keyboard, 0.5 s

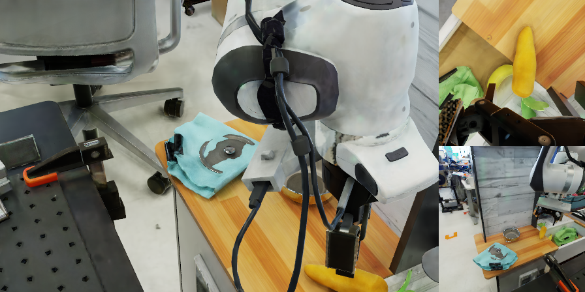R 162 544 449, 12 99 4, 36 -8 93, 84. Camera 633, 0 65 76, 100 0 0

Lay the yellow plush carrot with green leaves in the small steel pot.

> f1
